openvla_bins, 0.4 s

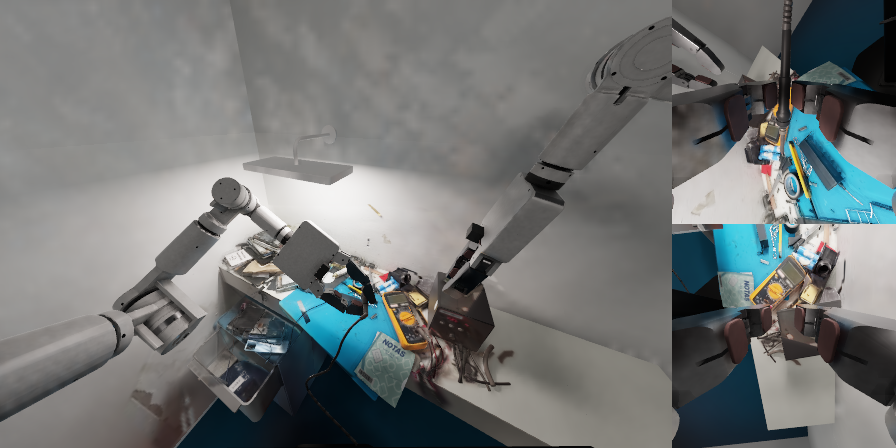R 298 155 482, -16 79 60, 60 -41 69, 46. L 89 220 513, 78 62 -8, -61 79 9, 25. Base. Camera 580, 0 -87 -50

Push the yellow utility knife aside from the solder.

115 129 138 127 125 125 114 109 130 126 126 131 131 61 128 128 128
